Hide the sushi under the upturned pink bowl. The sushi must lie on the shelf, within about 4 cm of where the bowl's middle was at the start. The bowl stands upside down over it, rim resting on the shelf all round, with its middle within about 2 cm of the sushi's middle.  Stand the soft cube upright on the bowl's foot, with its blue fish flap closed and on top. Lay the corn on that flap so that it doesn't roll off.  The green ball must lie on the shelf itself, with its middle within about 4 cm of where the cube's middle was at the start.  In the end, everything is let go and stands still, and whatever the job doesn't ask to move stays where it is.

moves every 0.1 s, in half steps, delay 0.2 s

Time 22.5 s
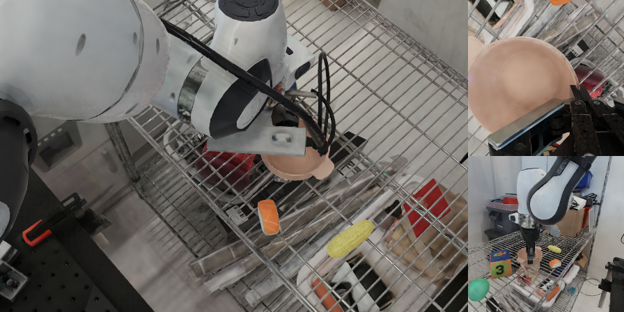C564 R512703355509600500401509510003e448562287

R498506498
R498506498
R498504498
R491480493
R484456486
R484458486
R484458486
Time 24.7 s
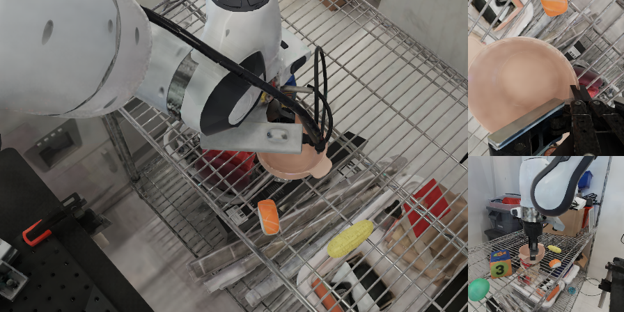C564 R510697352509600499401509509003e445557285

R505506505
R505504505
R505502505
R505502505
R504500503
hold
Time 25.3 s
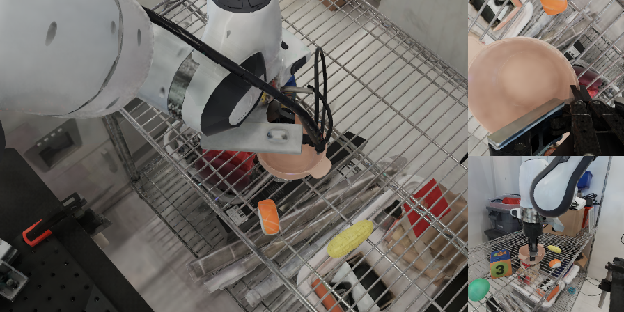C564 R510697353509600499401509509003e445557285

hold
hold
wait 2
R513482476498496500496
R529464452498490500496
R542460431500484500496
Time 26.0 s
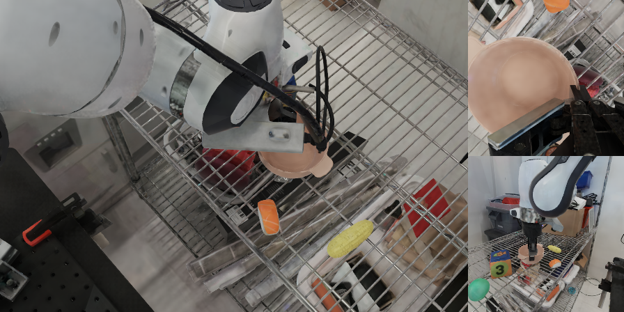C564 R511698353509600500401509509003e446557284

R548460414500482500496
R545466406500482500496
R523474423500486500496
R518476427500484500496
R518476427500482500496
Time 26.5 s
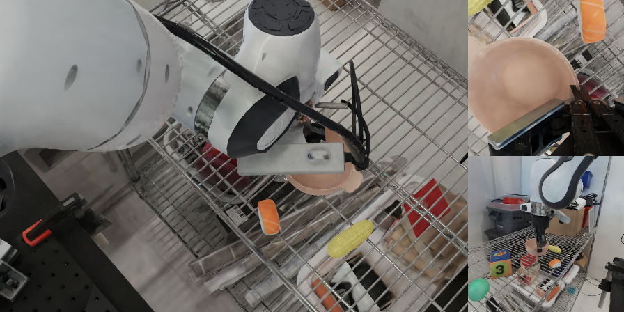C564 R521694341509600500400509500003e449556278

R523476421500480500496
R518478431502484500496
R522478429502484500496
R523476427502484498496
R527476420502482498496
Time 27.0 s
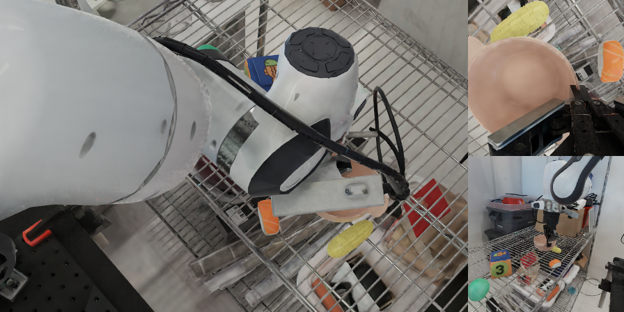C564 R529692329508600500401508489003e452554271

R518478435502484498496
R520478433502484498496
R522478431502482498496
R527476424502482498496
R521478437502486498496
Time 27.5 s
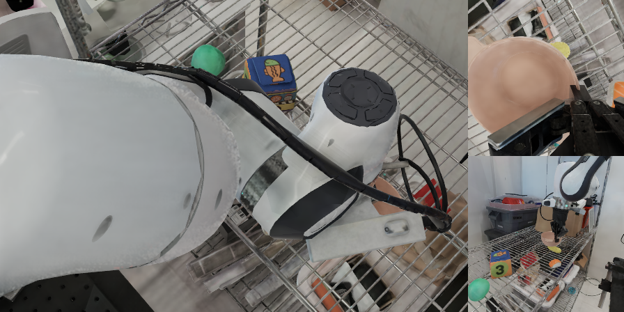C564 R537691316508600501402508479003e454553264

R522480435502484498496
R526482432502482498496
R532484428500482498496
R525484441500486498496
R526508447500488498496
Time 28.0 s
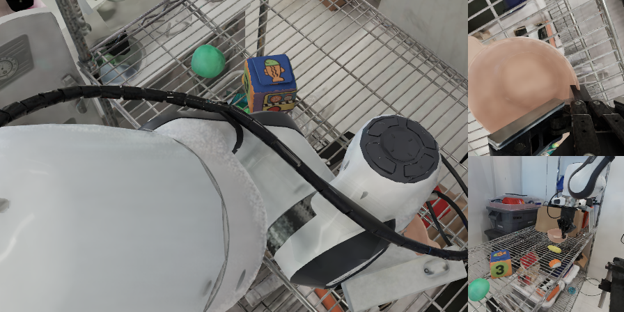C564 R544689302508600503405508469003e456553257

R521528457500488500496
R520544465502488500496
R523550471502490500496
R520540483502492498496
R518536496503494496496
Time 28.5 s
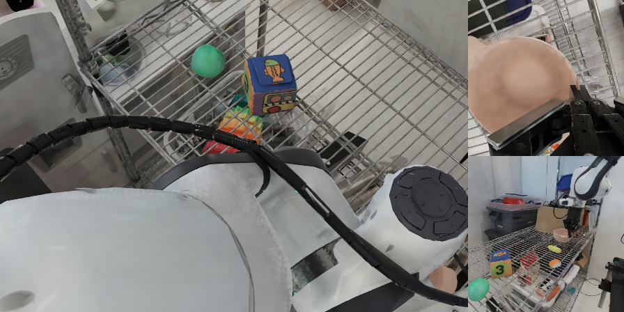C564 R548692291507600502408507462003e459554252

R515532504503496494496
R513530509503498494496
R513528507501498494496
R513526507501498494496
R515524504501498492496
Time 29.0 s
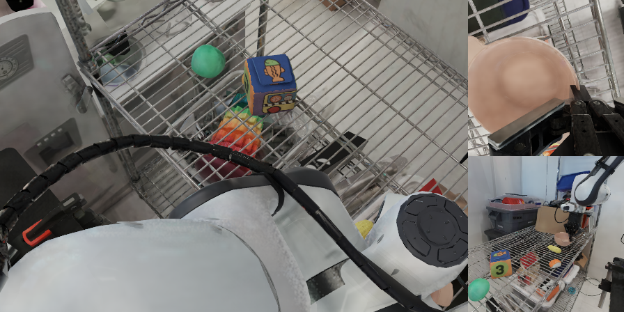C564 R549698289505600503409506460003e462558251

R515524504501498492496
R512524503501498492496
R512520501499498492496
R514514500499498492532
R512510499499498492532
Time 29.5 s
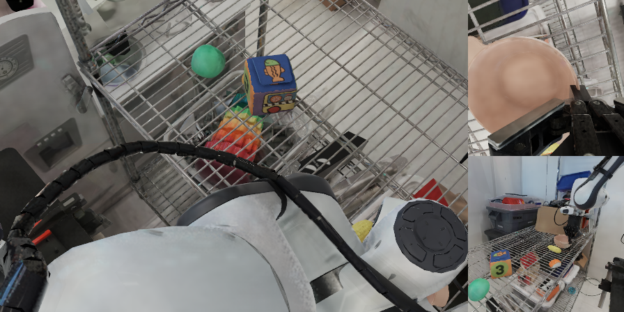C564 R549702290505600504409506460003e464561251

R512510499499498492531
R512508499499498492521
R512506499499498492511
R508506497497498494500
R505504495
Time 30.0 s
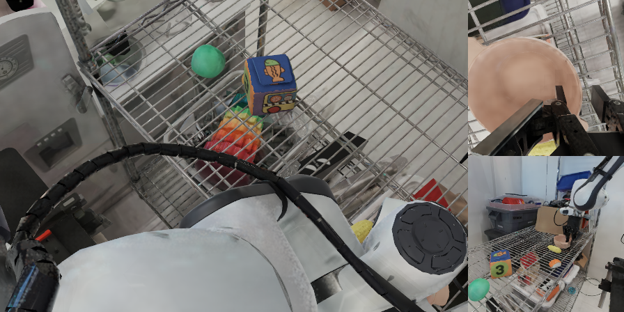C564 R550703290506600505409507460035e464562251

hold
hold
hold
R498498502
hold
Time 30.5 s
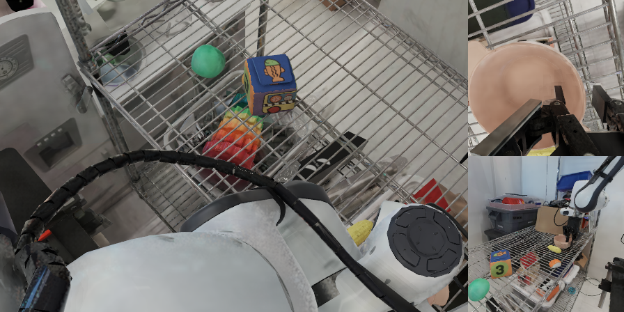C564 R551704289508600504410509458036e465563251

hold
hold
hold
hold
hold
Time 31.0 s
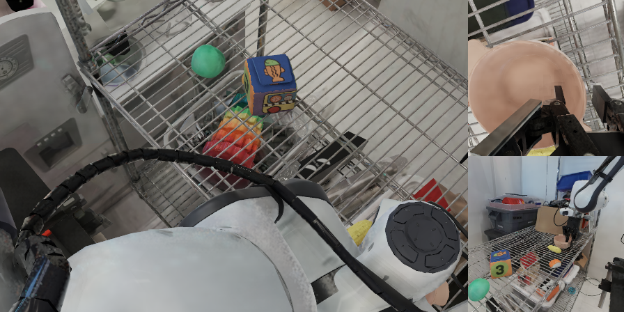C564 R551704290508600504409509459036e464562252

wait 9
R485482496
R475468493
R459446509500502502500
R443430525500506504500
R425442547499510506507
R411460561499512508507
R407480565499512510505
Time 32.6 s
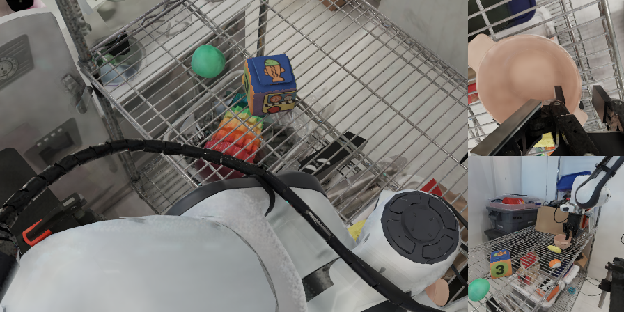C564 R549697291509600504409510460036e462558252

R407494565499512510504
R409498561499514510500
R416498556499514510500
R416496558499514510508
R418494558499516510508
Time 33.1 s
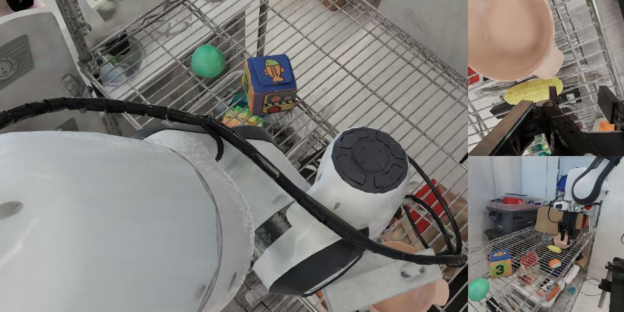C564 R536694305507600502406507467047e456552258

R422494554497514508506
R438494538499512508500
R445494531499510508500
R454494522499510508500
R456494519499510508500
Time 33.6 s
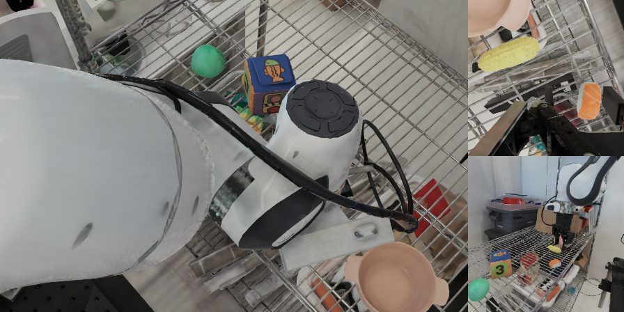C564 R525694316504600501404505473056e452550263

R458494519499508508500
R460496517499508506500
R463496514499506506500
R465496512499506506500
R469496508499506506500
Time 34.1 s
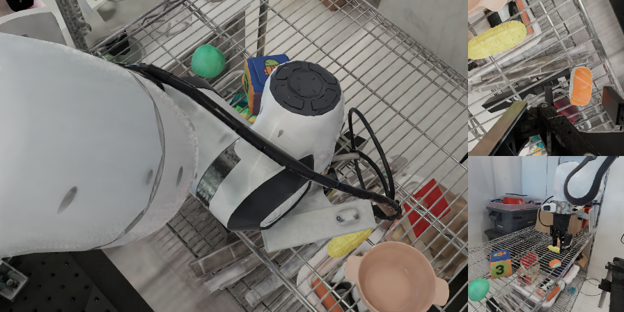C564 R520694321503600500403503476056e451550266

R469496508501506506500
R470496506501506506500
R474496503501504506500
R478496501501504506500
R482496498501504506500
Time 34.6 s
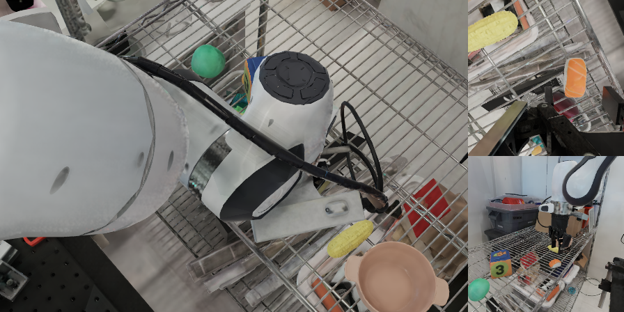C564 R517694323503600500402503478056e450549267

R482496498501504506500
R482496498501504506500
R482496498501502506500
R484496498
R488496497
R494496499
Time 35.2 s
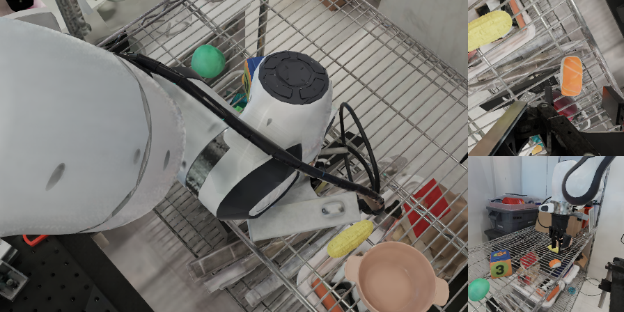C564 R516694323501600500402501480056e449549267

hold
hold
hold
hold
hold
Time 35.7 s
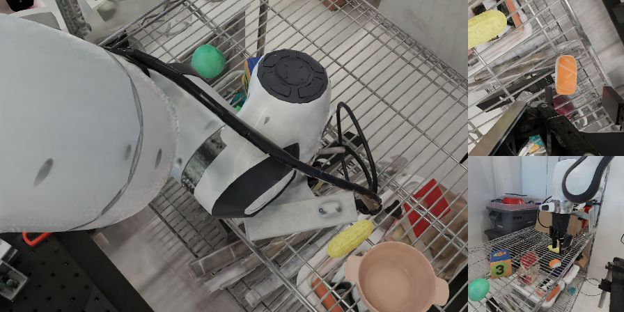C564 R515693323500600500402500480056e448548267

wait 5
R506532503500508500500
R513562507500516500500
R513568509500518500500
R518584514500516498500
R520586520502512496500
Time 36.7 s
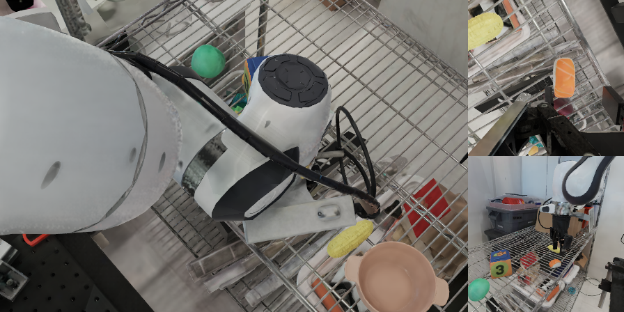C564 R514695322499600500402499481056e449549267

R523584523501508494500
R523574521501506494500
R522552519501506494460
R522532517501504494460
R522520517501504492460
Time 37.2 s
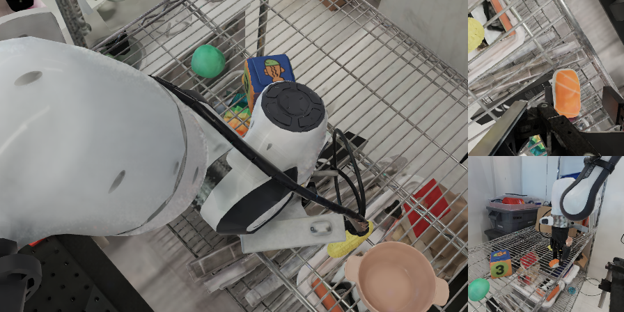C564 R513707322497600499401497485054e454556271

R522514515501504492460
R520512516501504492468
R518514514501504492475
R515514510501502494475
R511514507502502496475
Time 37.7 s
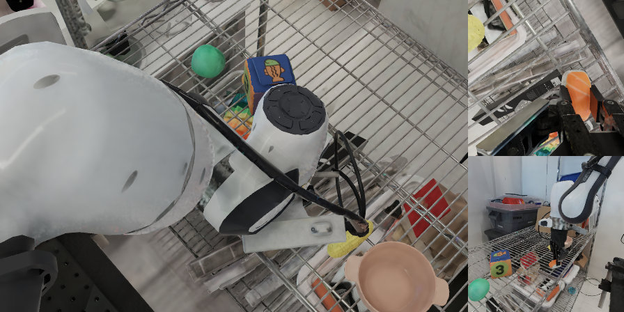C564 R515709323498600500401498487025e455558272

R506514501
R504514500
R502514498
R502514498
R502514498
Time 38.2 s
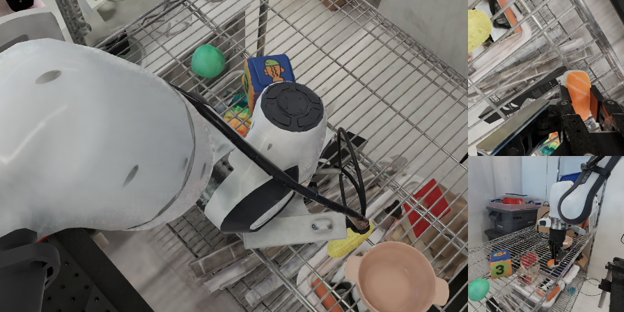C564 R516709324500600500401500488025e455559272

R500514498
R493488493
R486462488
R486462488
R486462488
R484464488
R482468486
R484472488
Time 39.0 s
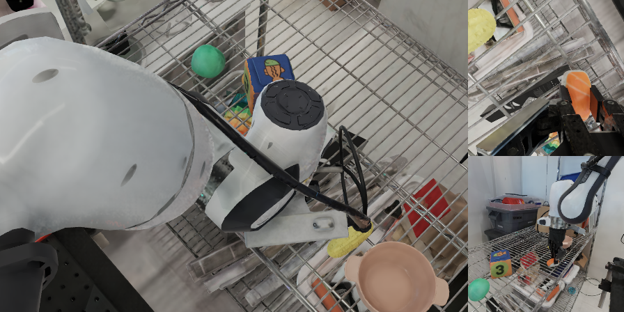C564 R517708325501600501401501488025e455558272

R487478490
R491486495
R494496499
hold
R500506502
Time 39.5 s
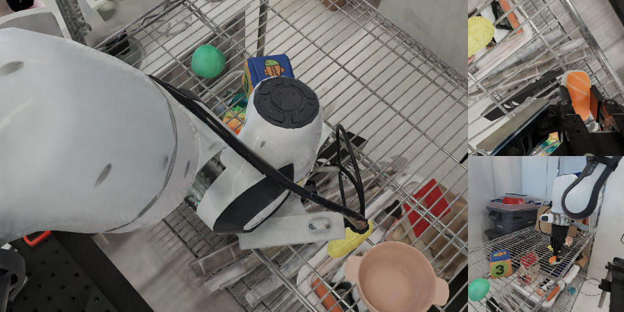C564 R515704323501600501401501488025e453555270

R502506502
R504504503
R504504503
R504504503
R506504503
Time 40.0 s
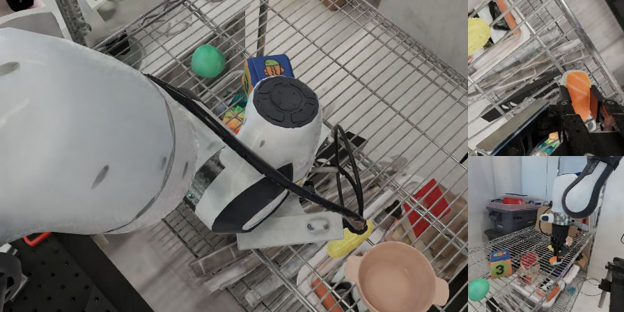C564 R514704322500600500401500488025e453554270

R506504503
R506504503
R516504532500502500490
R525504559500504500490
R526506563
R529508577498506500490
R530510585498508500490
R533510595498510500490
R527510575500508500490
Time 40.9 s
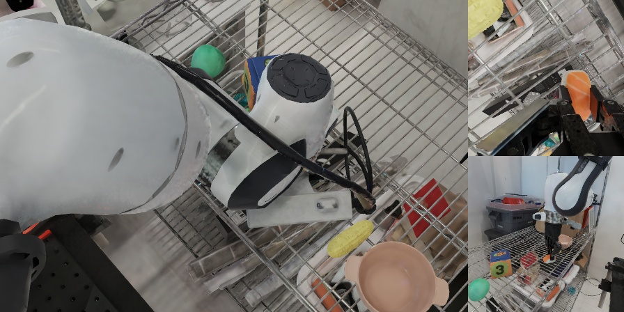C564 R518703331500600500401500490025e454558273

R527512577500508500490
R527514573500510500490
R527512573500510500490
R524512570500508500490
R519512556500506500490
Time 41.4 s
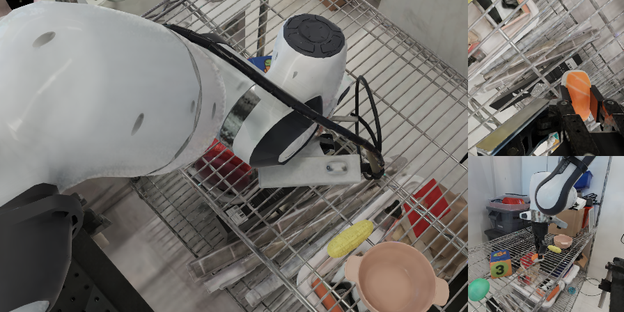C564 R523703344500600500400500494025e456565279

R513522541
R508528529
R505532522
R502532518
R502528516
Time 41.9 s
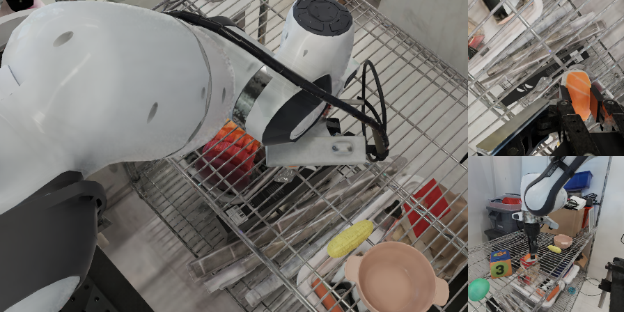C564 R526705351500600500400500496025e457571282

R502526516500504500490
R502524516
R502522516
R500516514500502500527
R497516512500502500527
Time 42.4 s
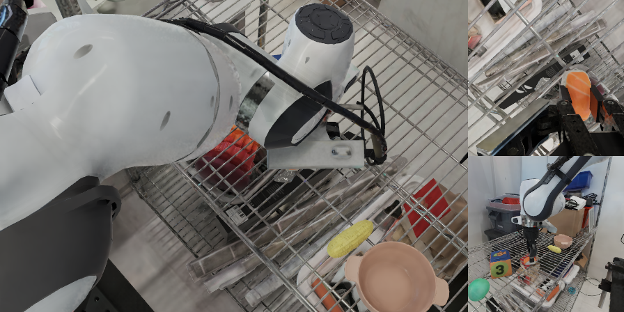C564 R526709352500600500400500497025e458574283

R495516511500502500527
R495514511500502500518
R497508512500502498509
R499506512
R499504510
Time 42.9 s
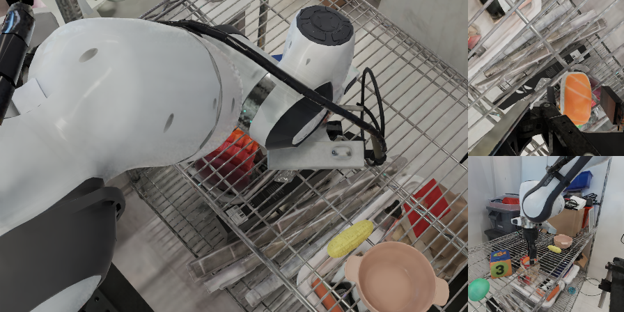C564 R526710352499600500400499497052e458576284

R501504506
hold
R504502500
R504500498
hold
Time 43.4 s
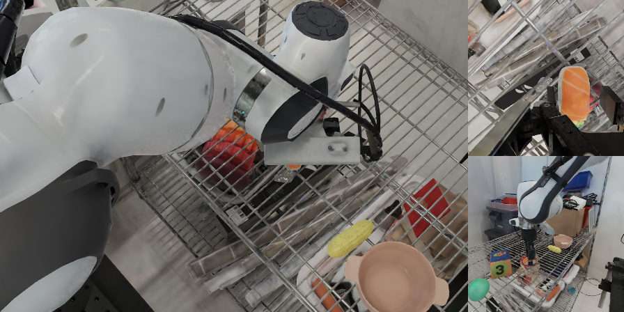C564 R526711354500600499400500497052e457576286

hold
hold
hold
hold
hold
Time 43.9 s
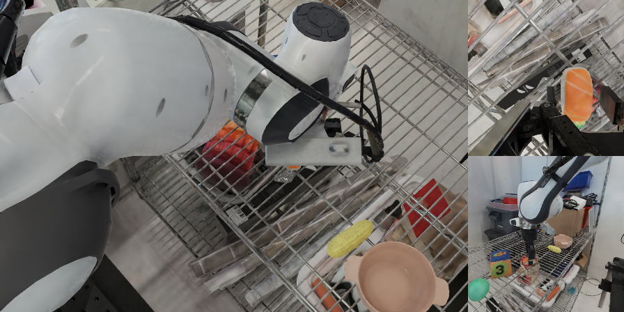C564 R526711353501600499400501498052e457576286

hold
R487486491
R478470483
R482442468499502492500
R489414455496504482500
R498418436490508469500
R502432419485510457500
R498452412482510450500
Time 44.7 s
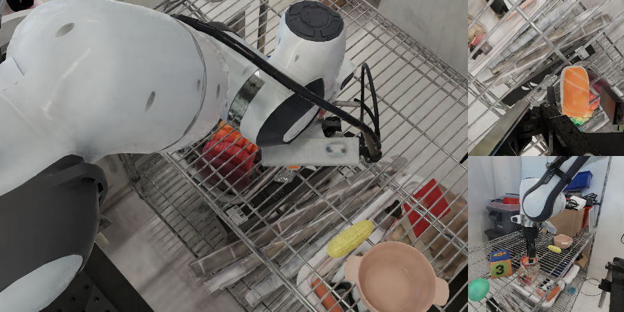C564 R527706352505600501400505500052e455572286

R493468410482510448500
R494472412484510450495
R496472414486510449495
R500470415488510449489
R502472417490510449493
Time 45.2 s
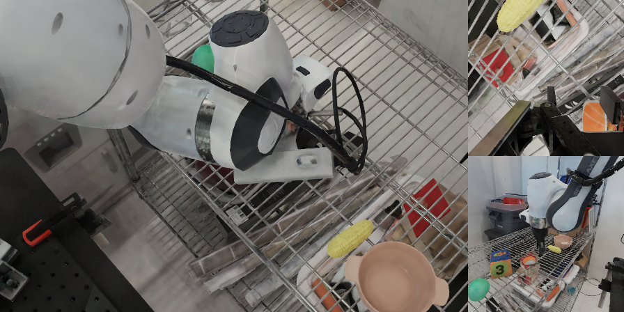C564 R531701339536593490407537505049e441563293

R507478421490510447494
R511486424490508447500
R516490428489506445500
R522490429489506443500
R526490428489504441500
